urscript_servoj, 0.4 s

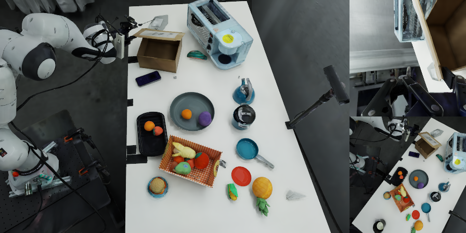R joints 18 35 14 -100 -143 144 57, 725 379 238, 94 18 -28, -28 -5 -96, 60. Camera 364 -575 1122, 26 39 -89, 84 -54 1
servoj([0.3163, 0.6118, 0.2495, -1.7494, -2.5025, 2.5046, 0.9969])
rq_move(82)

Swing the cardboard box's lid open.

servoj([0.3064, 0.6782, 0.2422, -1.4371, -2.4159, 2.7397, 0.8036])
rq_move(81)
